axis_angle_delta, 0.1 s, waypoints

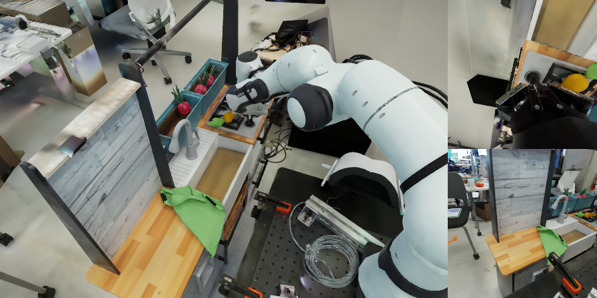R 555 -545 50, -2 -20 -98, 94 34 -9, 8. Camera 245 361 914, 29 -60 -74, -90 -43 0

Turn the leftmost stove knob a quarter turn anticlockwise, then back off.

position: 0.0 0.0 -0.1; rotation: -0.02 -0.19 -0.98 2.0; gripper: 3.4
